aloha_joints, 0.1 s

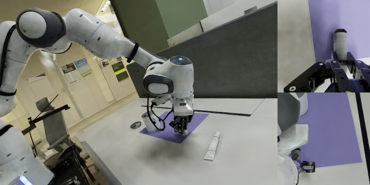R joints -24 53 -1 -96 36 134 40, 589 -196 40, 5 40 -91, 100 -8 2, 22. Camera 180 -693 407, 48 86 -19, 77 -51 -39
[-0.413, 0.923, -0.020, -1.669, 0.626, 2.344, 0.700, 0.24]

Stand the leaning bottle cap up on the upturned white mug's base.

[-0.156, 0.723, -0.144, -1.912, 0.502, 2.534, 0.922, 0.00]
